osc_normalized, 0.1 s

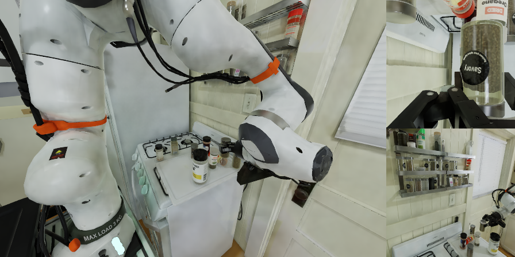R 471 -126 230, 44 82 -37, -88 47 -2, 44. Camera 17 -368 500, 66 66 -36, 71 -70 1

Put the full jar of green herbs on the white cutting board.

[-0.004, 0.001, -0.073, 0.001, 0.001, 0.009, 0.91]
